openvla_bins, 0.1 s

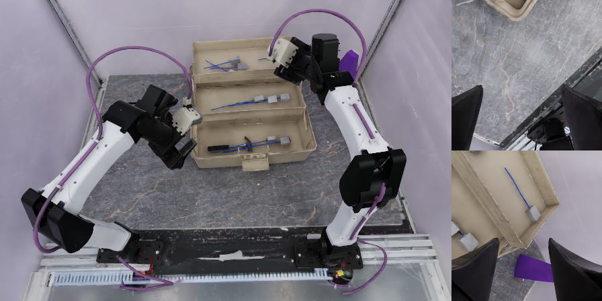R 203 -276 886, -40 -50 77, 43 -84 -33, 59. L -156 8 835, 34 23 91, 63 67 -40, 88. Camera 943, -2 -50 -86

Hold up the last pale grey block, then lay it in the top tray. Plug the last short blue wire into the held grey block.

127 134 123 124 120 140 193 128 128 128 128 128 128 253
